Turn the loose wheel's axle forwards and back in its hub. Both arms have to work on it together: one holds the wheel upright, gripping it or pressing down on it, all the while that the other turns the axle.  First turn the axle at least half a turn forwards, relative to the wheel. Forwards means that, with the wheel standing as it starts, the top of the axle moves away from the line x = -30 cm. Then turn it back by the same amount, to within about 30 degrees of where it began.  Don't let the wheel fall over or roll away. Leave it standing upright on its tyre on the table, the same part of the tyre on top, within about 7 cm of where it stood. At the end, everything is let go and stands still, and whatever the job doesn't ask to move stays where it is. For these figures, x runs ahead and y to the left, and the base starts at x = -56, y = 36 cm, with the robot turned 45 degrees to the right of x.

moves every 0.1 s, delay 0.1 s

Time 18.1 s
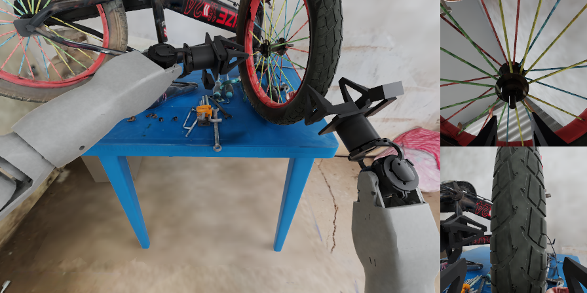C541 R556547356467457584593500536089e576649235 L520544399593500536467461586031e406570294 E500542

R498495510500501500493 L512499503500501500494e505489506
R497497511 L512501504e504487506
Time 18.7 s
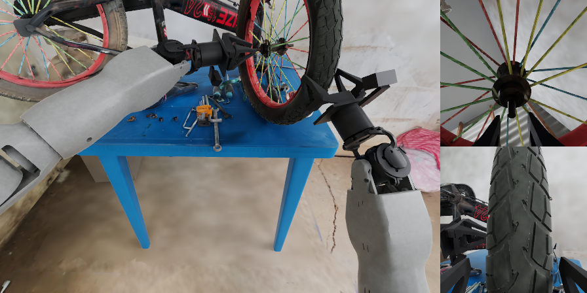C541 R554545360467457584593500536082e575648240 L524544400594500535468460586025e409567296 E500542

R499498508 L510500502e504492504
R499497507 L510500502e504490504
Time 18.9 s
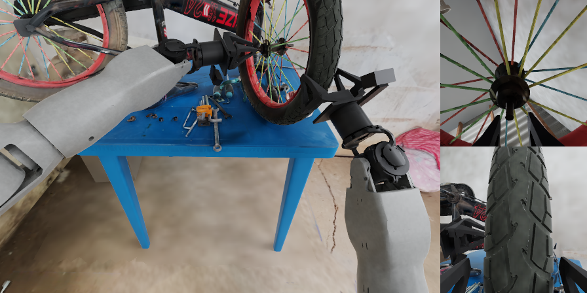C541 R554544361468457584593500536082e575647241 L525545400593500536467461586025e409566297 E500542

R500498504499500500460 L506497501
R501500502499501500460 L503493500
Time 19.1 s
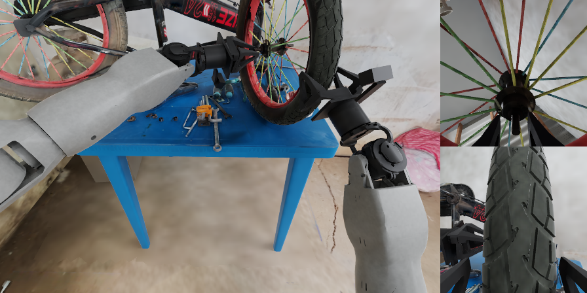C541 R554544362467457584593500536067e574647242 L527545401594501535468461586025e410565297 E500542

R501501501500501500460 L502496500
R500501500500500500460 L502500500
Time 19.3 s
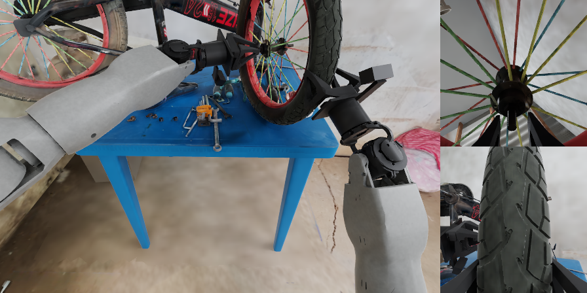C541 R554544362468457585593501535059e574647242 L527544401594500535468461586025e410564297 E500542

R500501501499500500460 L502500500
R500502501499500500460 L502500499
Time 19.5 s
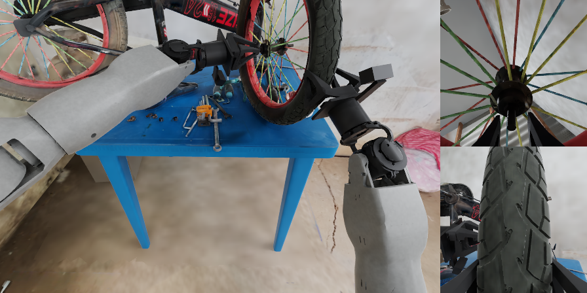C541 R554544362468457585593501535059e574647242 L527544401594500535468461586025e410564297 E500542

L501499499500500499475
L501499500500500499475
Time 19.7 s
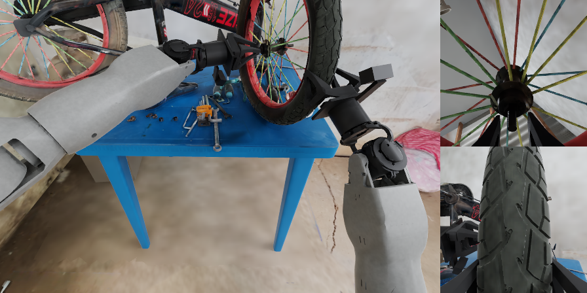C541 R554544362468457585594501535059e574647242 L527544401594500535468461586011e410564297 E500542

L500499501500499500489
L500498501500499500492
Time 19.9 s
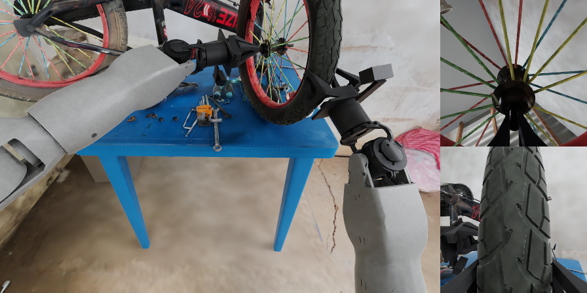C541 R554544362468457585594501535059e574647242 L527544400594501535468461586008e410564297 E500542

L500499501500499499492
L499499502500499499492
L499499502
L499498501
L500498501
L499499502
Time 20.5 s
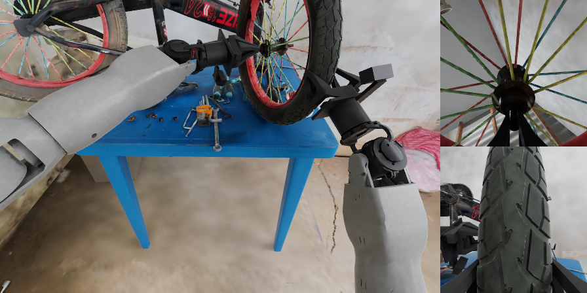C541 R554544362468457585594501535059e574647243 L527544400594500535468461586008e410564297 E500542

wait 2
L500499501487500495492
L500499501474500490492
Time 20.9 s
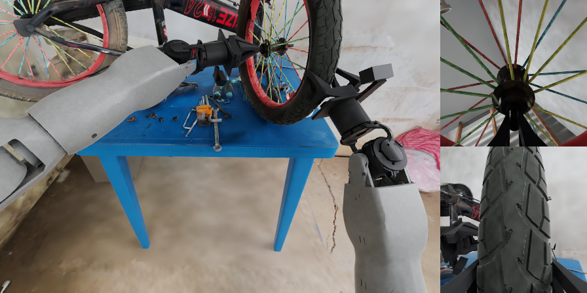C541 R554544362468457585594501535059e574647243 L527544401594500535467468589008e410565297 E500542

L500498501463500486492
L500501502456500484492
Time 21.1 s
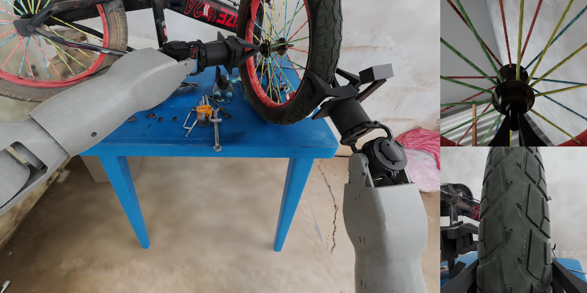C541 R554544362468457585594501535059e574647243 L527544401593500536464497593008e411567297 E500542

L500501502451501482492
L499501502455500482492
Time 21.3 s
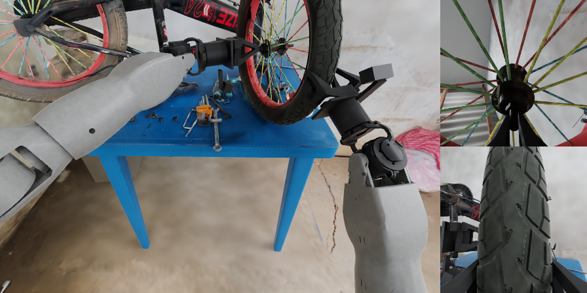C541 R554544363468457585594501535059e574647243 L527544401593501535466534588008e413571297 E500542

L500501501470500488492
L500501501467501486492
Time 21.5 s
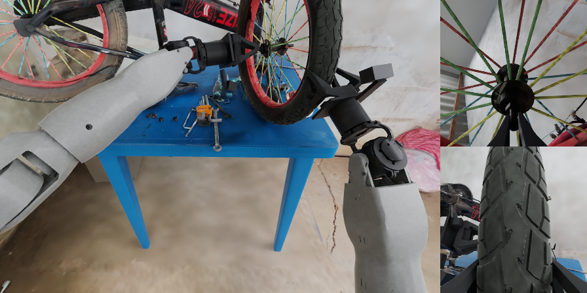C541 R554544363468457585594501535059e574647243 L527544401593500536471559575008e414574297 E500542

L499501501455501482492
L499502501445501478492e512521499
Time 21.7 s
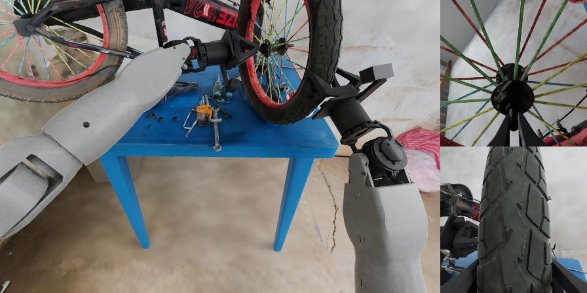C541 R554544363468457585594501535059e574647243 L527544401593501536477578559008e416576297 E500542

L499502501439500475492e511519499
L500502501431500473492e511518499
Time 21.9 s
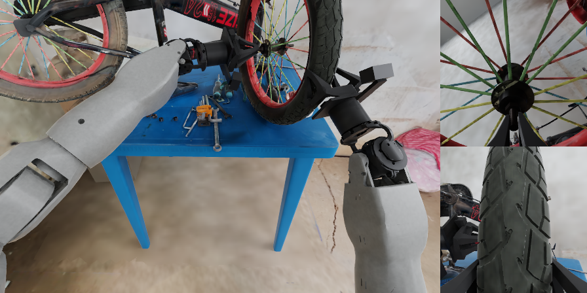C541 R554544363468457585594501535059e574647243 L527545402593501536485592537008e417579297 E500542

L499502501428500471492e512518499
L500502500437501475492e510516499
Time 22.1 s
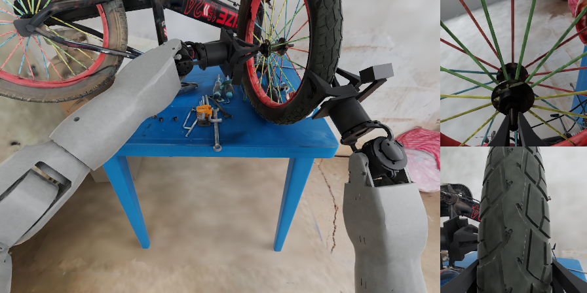C541 R554544363469457585594501535059e574647243 L527545402593501536494599514008e418581297 E500542

L500502499432501473492e512518498
L499502499444501477492e510515498
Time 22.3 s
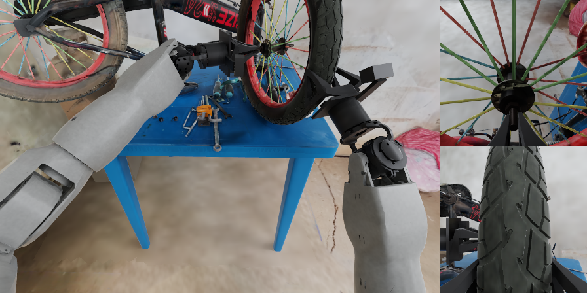C541 R554544363469457585594501535059e574647243 L527545402593501536504599486008e420582297 E500542

L500502499439501475492e512518498
L500501499434500472492e516521497
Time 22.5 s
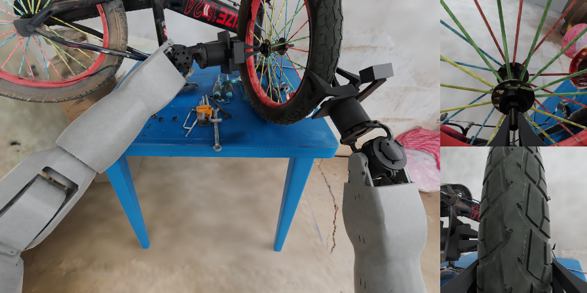C541 R554544363469457585594501535059e574647243 L527545402593502536515589456008e422585297 E500542

L500501499431500471492e519524497
L501501499436499474492e521524497
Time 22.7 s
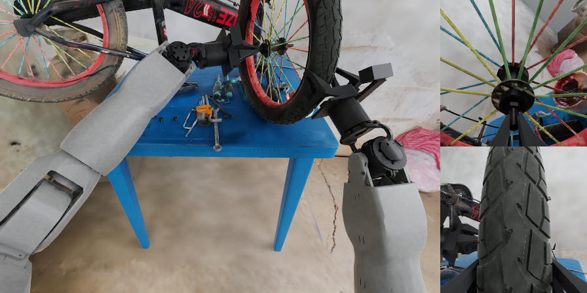C541 R554544363468457585594500535059e574647243 L527546401594502535527562426008e424588297 E500542

L502500500442499477492e522523497
L502502501457498483492e519519497
